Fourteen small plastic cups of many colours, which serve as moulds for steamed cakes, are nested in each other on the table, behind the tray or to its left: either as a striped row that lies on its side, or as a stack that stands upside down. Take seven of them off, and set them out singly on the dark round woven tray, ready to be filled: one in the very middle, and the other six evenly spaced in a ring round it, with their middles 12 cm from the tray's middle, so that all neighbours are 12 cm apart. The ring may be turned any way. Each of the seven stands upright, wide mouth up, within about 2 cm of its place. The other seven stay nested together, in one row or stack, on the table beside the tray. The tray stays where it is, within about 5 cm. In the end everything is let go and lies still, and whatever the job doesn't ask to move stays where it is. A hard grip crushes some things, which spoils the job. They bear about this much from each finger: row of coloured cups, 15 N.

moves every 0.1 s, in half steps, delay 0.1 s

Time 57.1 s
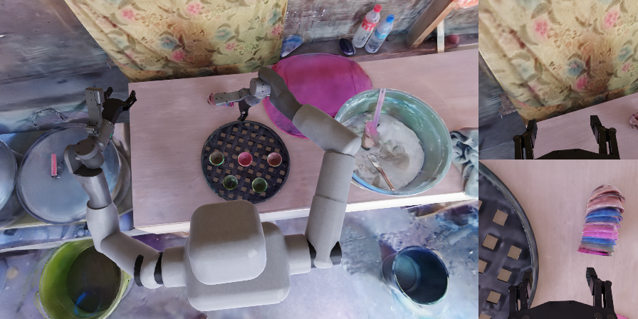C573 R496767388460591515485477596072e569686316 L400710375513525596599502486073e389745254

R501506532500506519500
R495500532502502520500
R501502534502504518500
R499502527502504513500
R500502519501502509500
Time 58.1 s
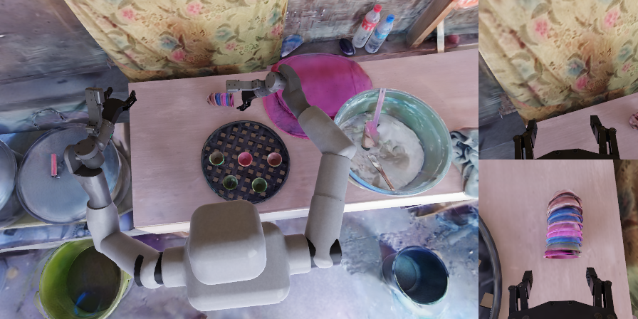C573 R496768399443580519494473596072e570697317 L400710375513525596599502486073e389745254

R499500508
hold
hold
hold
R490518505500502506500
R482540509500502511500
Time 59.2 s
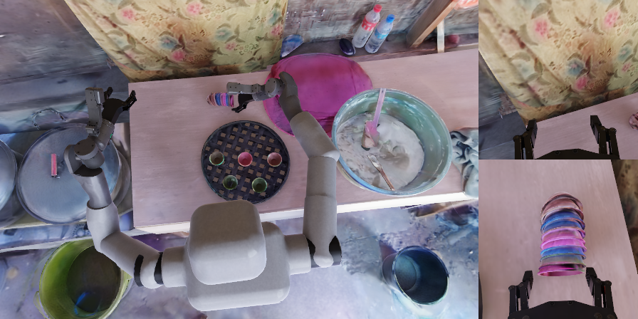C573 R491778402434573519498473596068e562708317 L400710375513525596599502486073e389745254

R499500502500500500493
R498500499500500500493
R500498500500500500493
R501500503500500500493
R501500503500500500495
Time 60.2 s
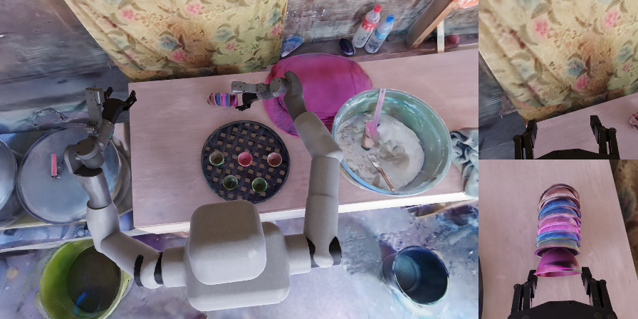C573 R497776402434572519498473596059e566707317 L400710375513525596599502486073e389745254

R518468502
R515446499
R513456505
R506484502
Re505506498
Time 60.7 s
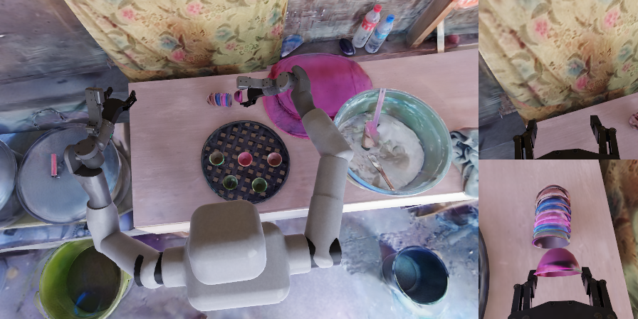C573 R500769403434573519498473596059e570703317 L400710375513525596599502486073e389745254

hold
hold
hold
hold
hold
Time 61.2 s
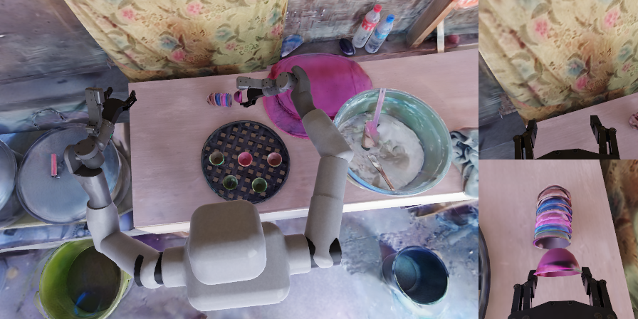C573 R500769402434573519498473596059e571703316 L400710375513525596599502486073e389745254

hold
R502496494501500490500
R504492489502498482500
R501484479504492472500
R505484474504490465500
R500482468506488464500
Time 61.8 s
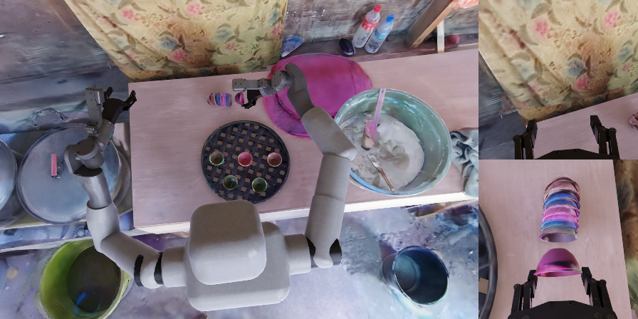C573 R502768399448584518490473596059e571697316 L400710375513525596599502486073e389745254

R497482467507486462500
R495486465507484462500
R492486463509484463500
R493490459509484463500
R490490456508482465500
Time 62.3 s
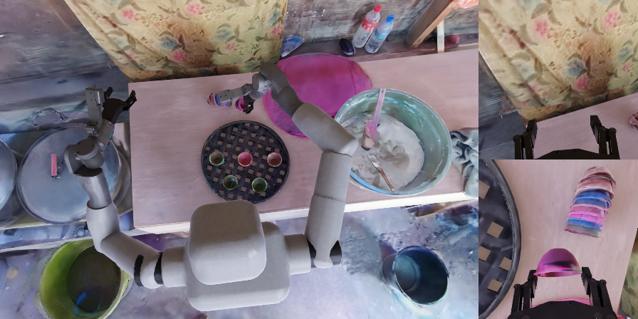C573 R502765390477595519469474592059e566685316 L400710375513525596599502486073e389745254

R488494456510482465500
R488496456511482463500
R486498450511482463500
R484498450511482463500
R482500447511482463500
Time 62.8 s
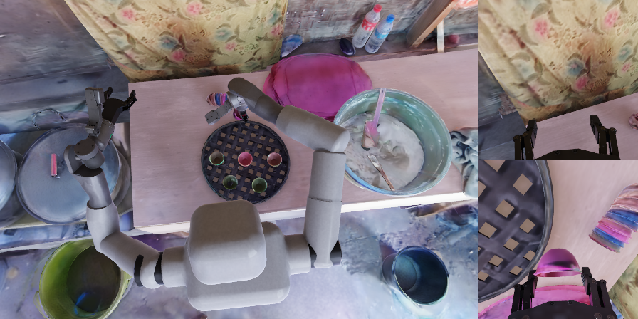C573 R499765378504596526449480583059e556676315 L400710375513525596599502486073e389745254

R479502446513482464500
R477504443513484464500
R476506443513486464500
R479514450513488469500
R481522457511490474500
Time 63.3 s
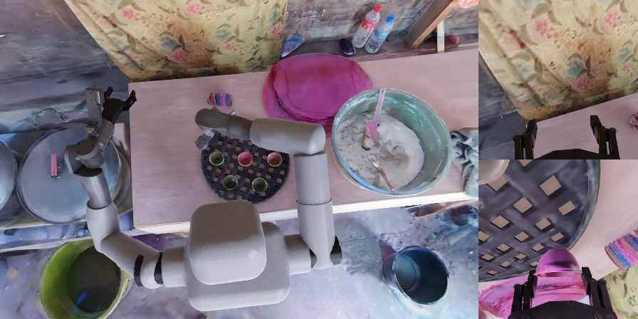C573 R494766365529588538434489575059e541671312 L400710375513525596599502486073e389745254

R490526473506494483500
R495528485503496492500
R501524496e499522508
R500518500e503520510
R499510496498500499514
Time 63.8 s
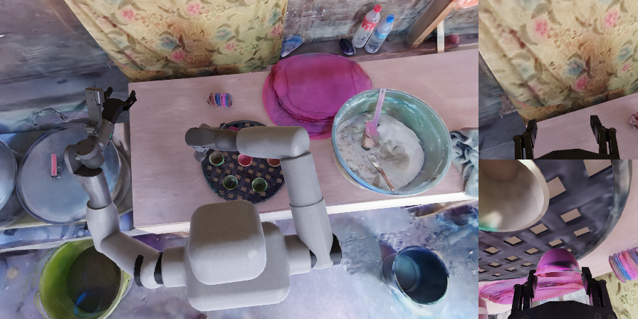C573 R493772361534584542431492572059e533673311 L400710375513525596599502486073e389745254

R498502499500500500514
R496486499500500500510
R493474495
R488452492
R486440487
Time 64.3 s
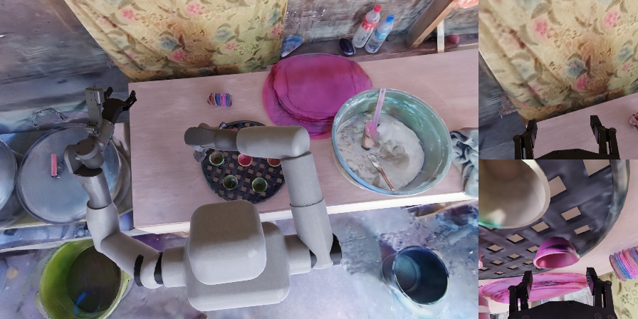C573 R492768360535584541432493573072e533672310 L400710375513525596599502486073e389745254

R490458492
R495484496
hold
hold
hold
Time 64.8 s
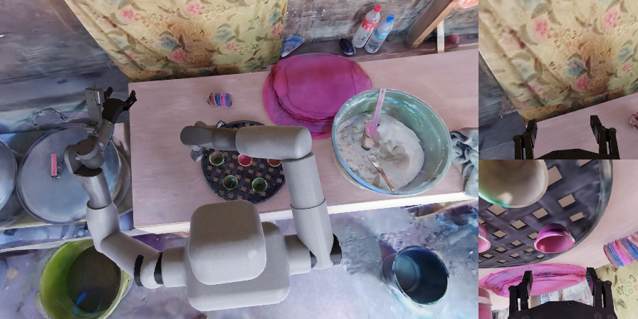C573 R491762359535584542431492572072e535668309 L400710375513525596599502486073e389745254

R500504513497502508500
R501506528497504516500
R502508547493508527500
R502512554491510533500
R505512559490512535500
R504512556490512535500
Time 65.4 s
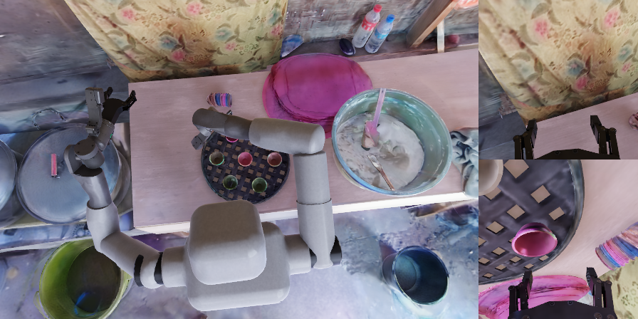C573 R491764370517592535438483577072e545673313 L400710375513525596599502486073e389745254

R504510554492514535500
R505512553492516535500
R506510549491516533500
R505510546491514533500
R506508544492514535500
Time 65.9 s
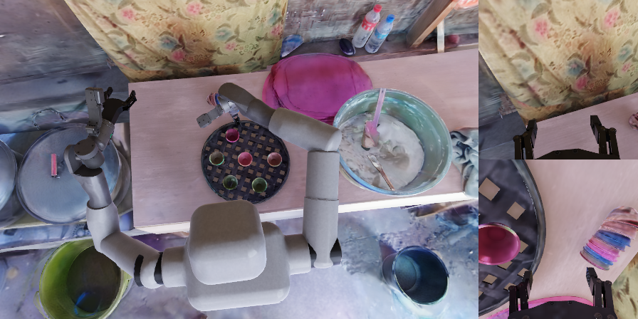C573 R491766382492596527455473585072e557682316 L400710375513525596599502486073e389745254

R506508542492516535500
R507506541491516533500
R506506538491514533500
R506506536492514535500
R508506532493514533500
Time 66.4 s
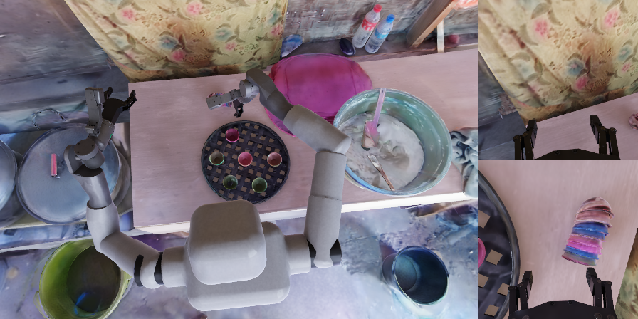C573 R492767392465591522475469591072e565690317 L400710375513525596599502486073e389745254

R508506520495510520500
R507504517495508520500
R501502515494508523500
R510504518495510521500
R507502515495508521500
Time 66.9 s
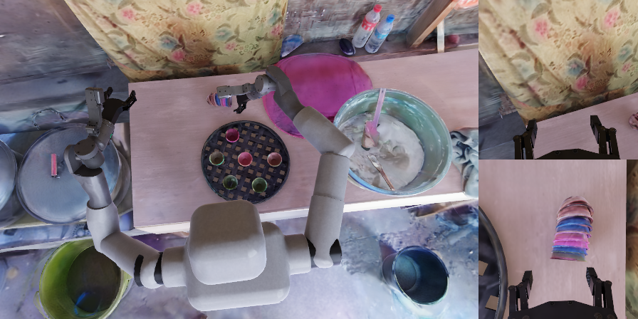C573 R493768396449584520488470595072e570697317 L400710375513525596599502486073e389745254

R505502517494506523500
R507504517495506521500
R509504512495506520500
R507502511496506518500
R506502508499504510500
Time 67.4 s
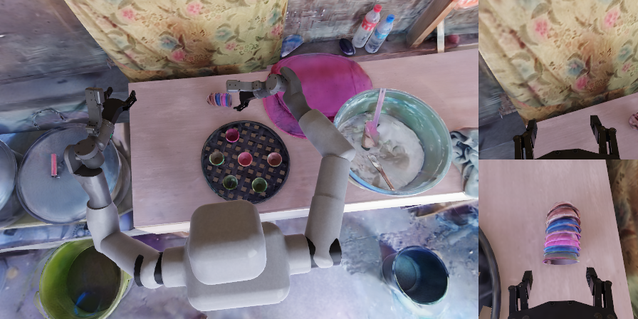C573 R493767399435574519498472596072e572702316 L400710375513525596599502486073e389745254

R503502503
hold
hold
hold
R491520507
R481540512
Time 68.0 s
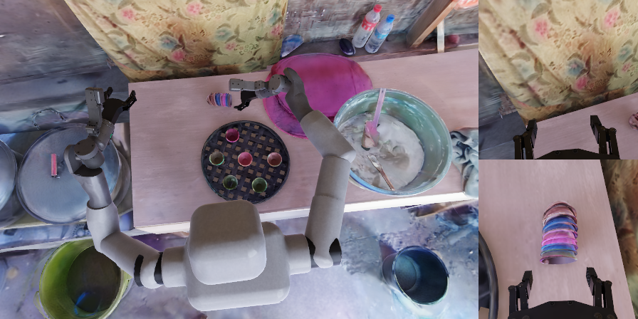C573 R493768400434572520499472596072e570705316 L400710375513525596599502486073e389745254

R473550510
R475550510
R487536508498502499495
R495520502498500499495
R501508503500500500493
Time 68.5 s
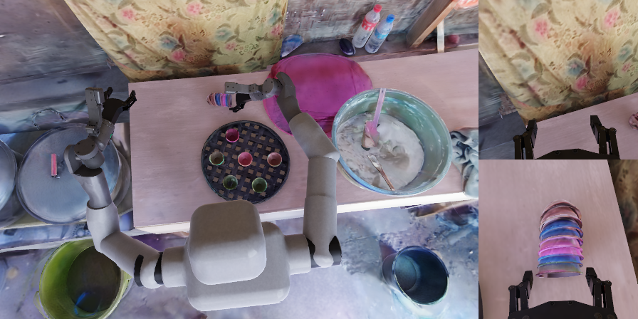C573 R489777402434572520499473596069e562710317 L400710375513525596599502486073e389745254

R499504502500500500493
R498502499500500500493
R498500499500500500493
R498500499498500499493
R502500501499500497495
